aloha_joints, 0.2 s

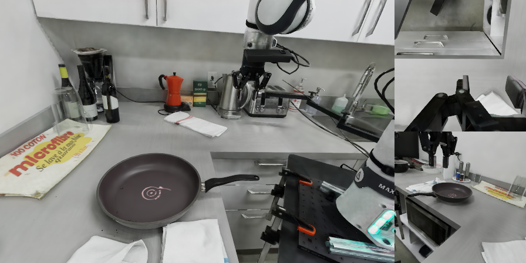R joints -28 -15 4 -148 -5 135 39, 393 -187 284, 1 -7 -100, 87 50 -3, 49. Camera 273 515 482, 36 -82 -46, -90 -43 7
[-0.488, -0.255, 0.071, -2.575, -0.080, 2.354, 0.684, 0.55]

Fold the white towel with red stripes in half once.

[-0.553, 0.027, 0.018, -2.355, -0.051, 2.430, 0.822, 0.55]
